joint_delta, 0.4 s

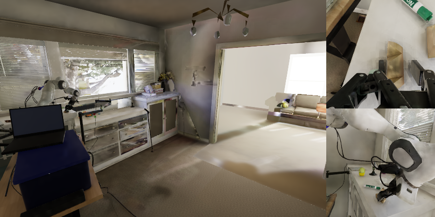R joints -40 26 6 -97 17 87 27, 459 -211 16, -28 60 -75, 91 42 0, 45. Camera -2048 -81 601, 79 -56 -25, -58 -82 0

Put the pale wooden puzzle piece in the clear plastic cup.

R500476501468498522495460
